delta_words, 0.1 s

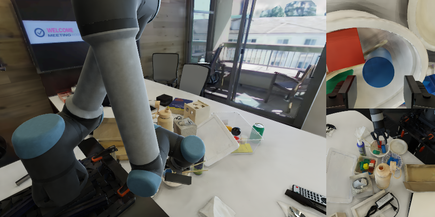R 21 557 519, -22 83 51, -97 -26 0, 40. Camera 645, -1 44 90, 100 2 0

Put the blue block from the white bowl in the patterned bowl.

R left 2 down 14 away 7 tipaway 0 open 1
